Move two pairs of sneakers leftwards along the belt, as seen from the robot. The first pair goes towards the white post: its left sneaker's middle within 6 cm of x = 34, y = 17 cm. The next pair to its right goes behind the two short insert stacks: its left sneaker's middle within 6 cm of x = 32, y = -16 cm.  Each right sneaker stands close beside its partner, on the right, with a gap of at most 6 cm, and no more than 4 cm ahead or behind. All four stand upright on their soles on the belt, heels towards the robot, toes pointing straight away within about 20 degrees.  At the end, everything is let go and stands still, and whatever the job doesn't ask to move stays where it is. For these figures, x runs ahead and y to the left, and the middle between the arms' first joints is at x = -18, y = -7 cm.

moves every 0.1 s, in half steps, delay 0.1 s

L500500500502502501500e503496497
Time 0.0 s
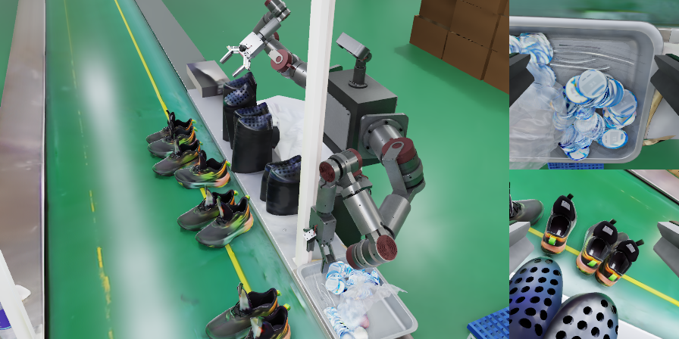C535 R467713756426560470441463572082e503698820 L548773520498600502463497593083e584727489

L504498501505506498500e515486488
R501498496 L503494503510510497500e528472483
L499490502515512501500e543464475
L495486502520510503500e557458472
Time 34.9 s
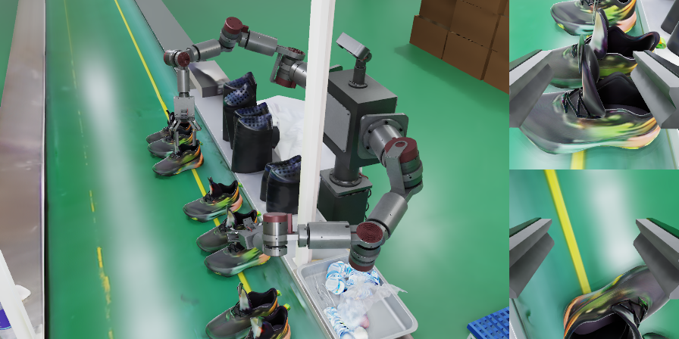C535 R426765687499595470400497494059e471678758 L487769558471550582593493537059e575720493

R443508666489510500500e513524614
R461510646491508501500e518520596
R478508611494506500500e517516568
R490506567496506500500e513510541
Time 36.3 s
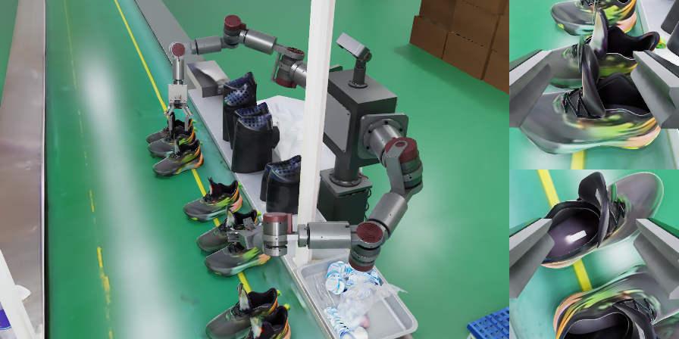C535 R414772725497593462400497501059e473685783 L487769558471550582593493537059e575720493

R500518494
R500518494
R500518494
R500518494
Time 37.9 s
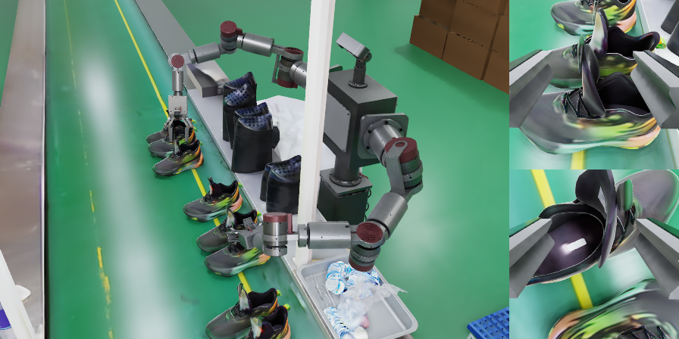C535 R414783721498593463400498500059e471689780 L487769558471550582593493537059e575720493

R501506498
R501506498
R501504498
R499504497
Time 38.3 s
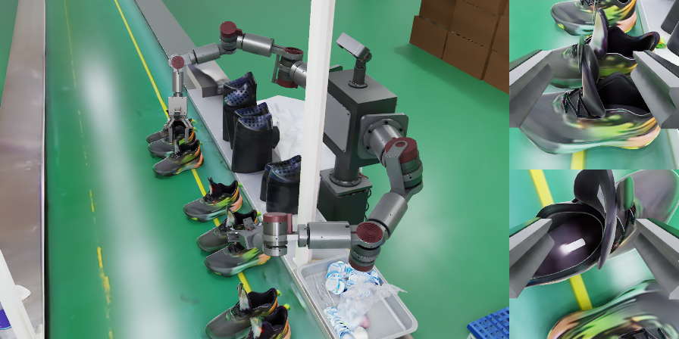C535 R414784720498593463400498500059e471690780 L487769558471550582593493537059e575720493

R499504497
R501506498
R500506500
R500504500
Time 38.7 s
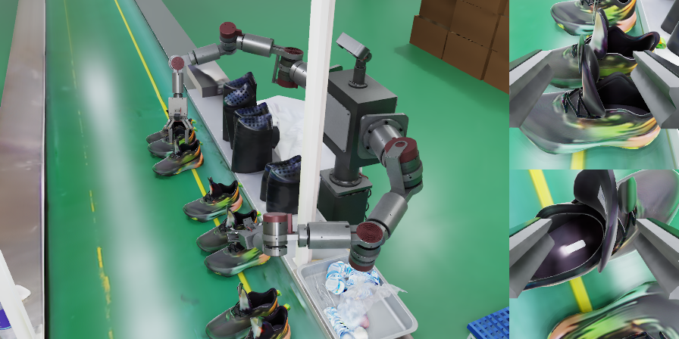C535 R414785720498593463400498500059e471690780 L487769558471550582593493537059e575720493

R501504498
R501504498
hold
hold
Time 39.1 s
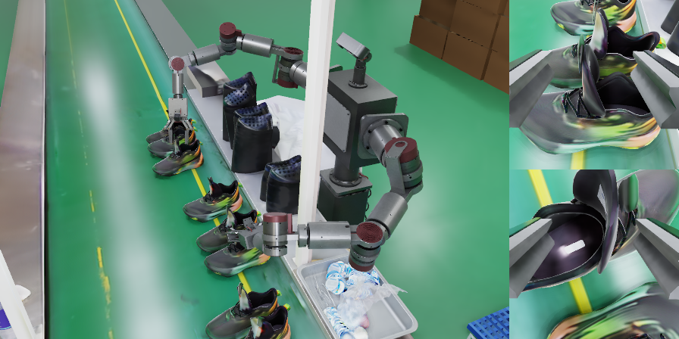C535 R414785720498593463400498500059e471690780 L487769558471550582593493537059e575720493

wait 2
R500500500500500500460
R500500500500500500460
R500500500500500500460
R500500500500500500472
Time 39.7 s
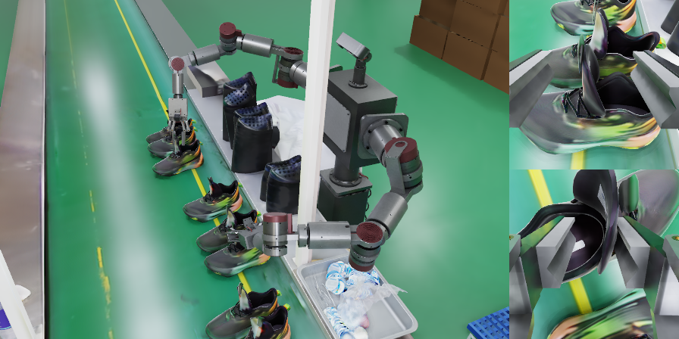C535 R414785720498593463400497500022e471690779 L487769558471550582593493537059e575720493

R500500500500500500485
R500500500500500500486
R500500500500500500486
R500488500
R500476500
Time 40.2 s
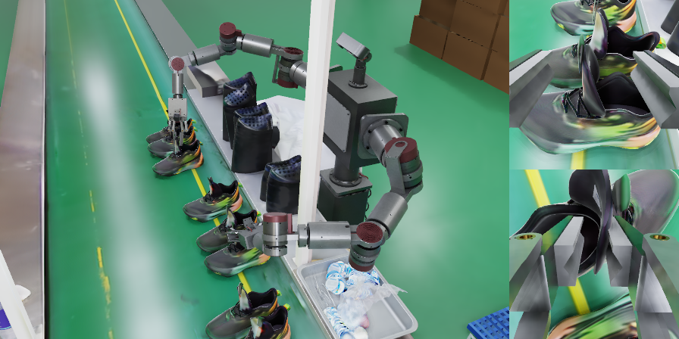C535 R414785720497593463400497500015e471690779 L487769558471550582593493537059e575720493

R498472499
R498470499
R498480499
R498480499
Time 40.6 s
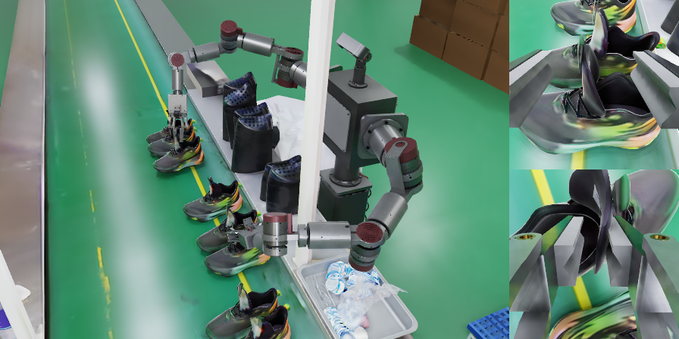C535 R414780719498593462400497499015e471688779 L487769558471550582593493537059e575720493

R498474499
R498470499
R498470499
R498480499
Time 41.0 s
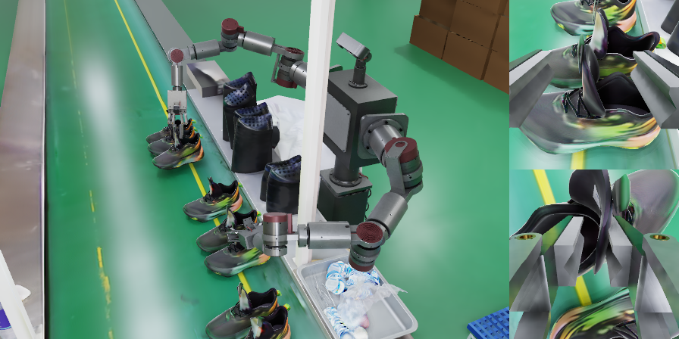C535 R414775719498593462400497499015e471686779 L487769558471550582593493537059e575720493

R499492497
R498498499
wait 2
R500500494e499500497
R504502482501502498490e498498493
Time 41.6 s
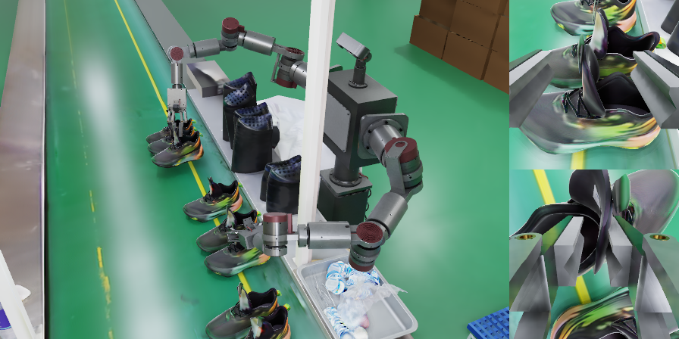C535 R414773719498593462400497499015e472685779 L487769558471550582593493537059e575720493

R511504470503504499490e496496488
R519506456504506500490e497492484
R523506443504506500490e497490480
R530506430504506500490e495490473
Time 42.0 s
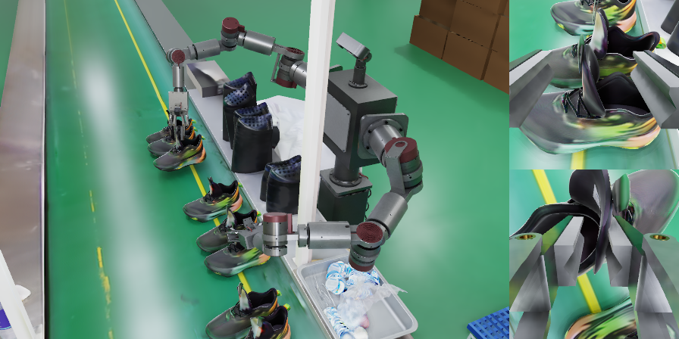C535 R417775712498594465400499504015e471684776 L487769558471550582593493537059e575720493

R537506422504506501490e496488471
R542504420503506503490e498486471
R550504418501506503490e499486468
R555502416501504503490e500484466
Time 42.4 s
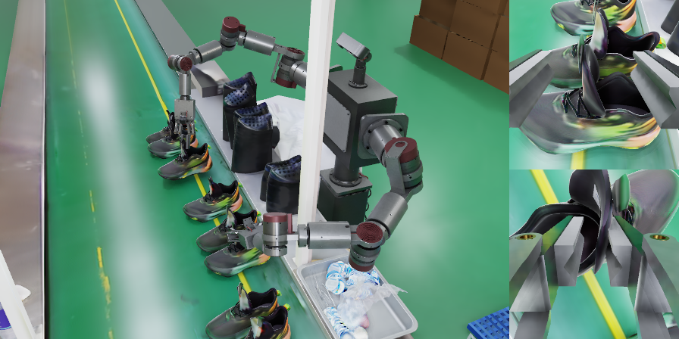C535 R426776696495595468401499512015e470682771 L487769558471550582593493537059e575720493

R560502420499504504490e500484466
R563500423497502503490e500484470
R562498431497502503490e501486468
R559500439497502503490e502488473
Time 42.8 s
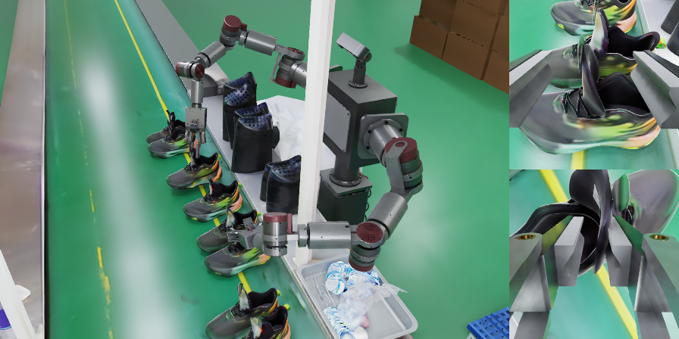C535 R438777680492594467401498517015e470679764 L487769558471550582593493537059e575720493

R555498448497500503490e503490475
R548498458496500500490e503490480
R535500468e503492486
R519500484e502496490
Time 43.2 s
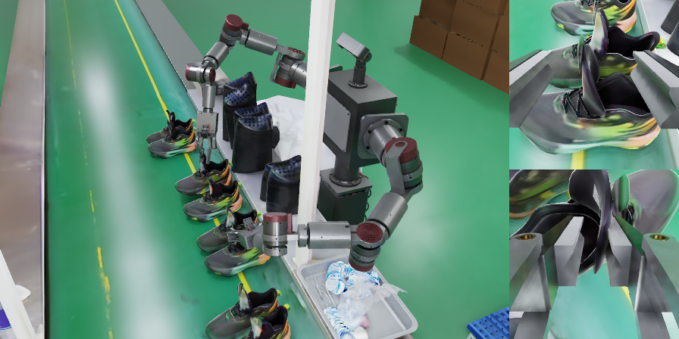C535 R449777669491593464402497518015e471677760 L487769558471550582593493537059e575720493

R508500495e501498498
hold
hold
hold
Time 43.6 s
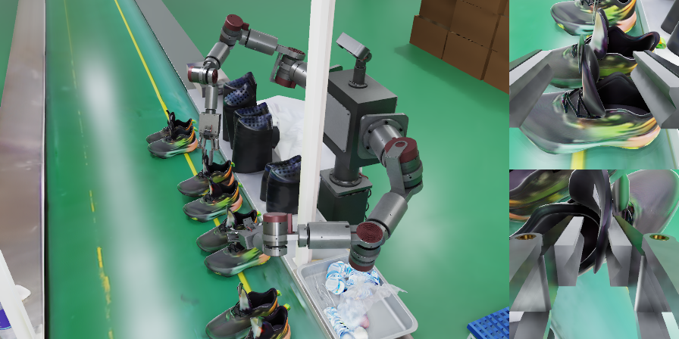C535 R451777668491593464402497518015e471676758 L487769558471550582593493537059e575720493

hold
R500506500
R498512499
R500514500
R500514500
R500512500
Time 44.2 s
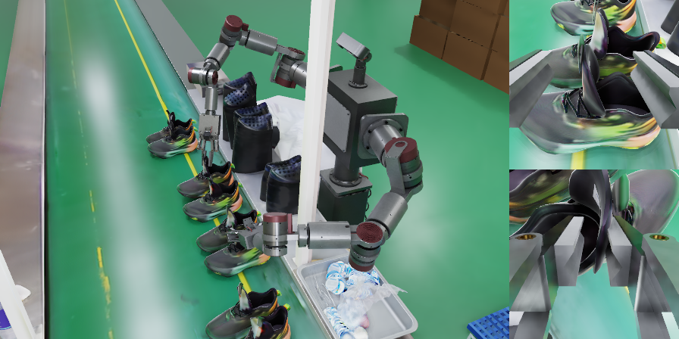C535 R451779667491593464402497518015e471677758 L487769558471550582593493537059e575720493

R502510501
R500510500
R500508500
R500508500
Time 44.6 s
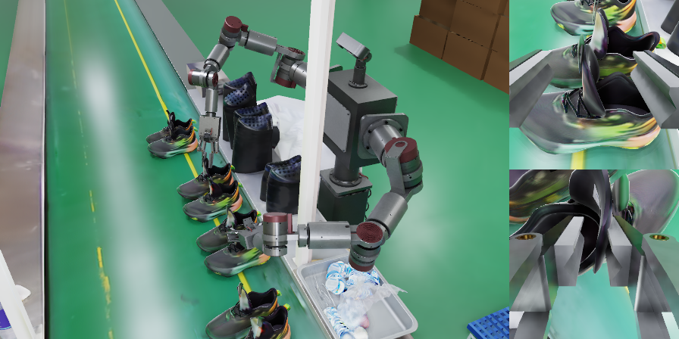C535 R451780667491593464402497518015e470678758 L487769558471550582593493537059e575720493

R500508500
R500508500
R500506500
R500504500500502500490
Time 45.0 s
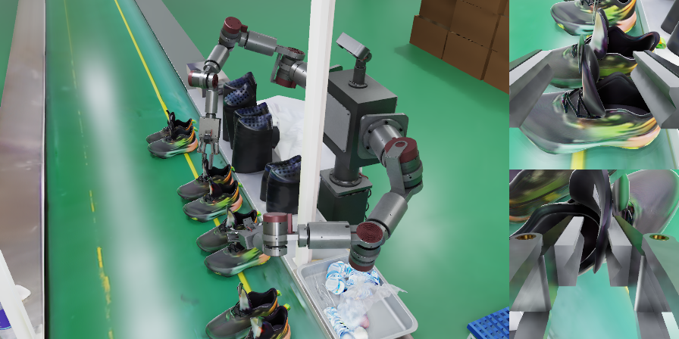C535 R451782667491593464402497518015e470678758 L487769558471550582593493537059e575720493

R500504500
R500506500
R500506500
R502506501
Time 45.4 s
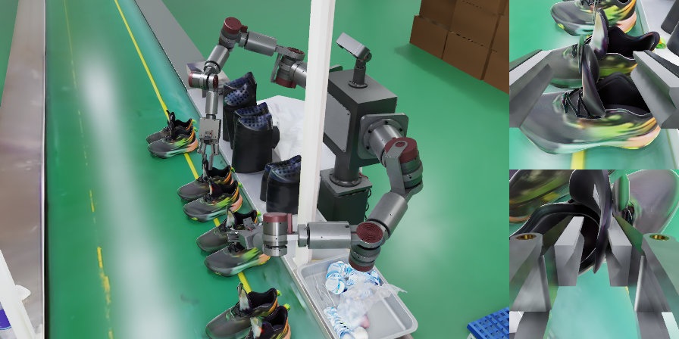C535 R451783667490593464402497519015e470679757 L487769558471550582593493537059e575720493

R500504500
R500504500
R500506500
R500506500
